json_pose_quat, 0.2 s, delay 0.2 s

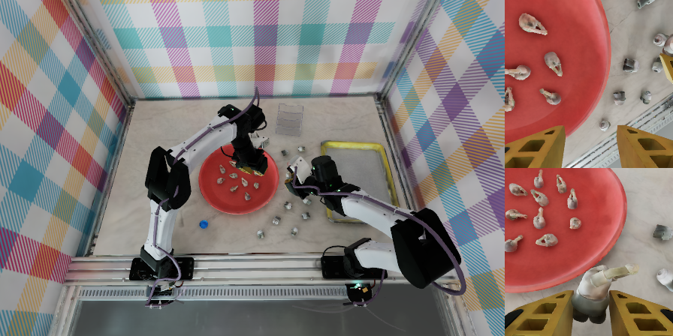R 278 -121 99, 54 55 -63, 73 -69 3, 23. L 287 1 141, -21 -30 -93, -40 -84 36, 36. Camera -168 -3 946, 50 2 -86, -1 -100 -2
{"right": {"position": [0.278, -0.121, 0.099], "rotation": [0.159, -0.828, -0.363, -0.398], "gripper": 0.023}, "left": {"position": [0.287, 0.001, 0.141], "rotation": [0.173, 0.958, -0.219, -0.069], "gripper": 0.036}}

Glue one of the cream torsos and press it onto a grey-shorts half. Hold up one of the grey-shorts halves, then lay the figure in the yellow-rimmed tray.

{"right": {"position": [0.290, -0.254, 0.064], "rotation": [0.142, -0.930, -0.302, -0.154], "gripper": 0.000}, "left": {"position": [0.315, -0.007, 0.067], "rotation": [0.029, 0.999, 0.008, 0.022], "gripper": 0.037}}
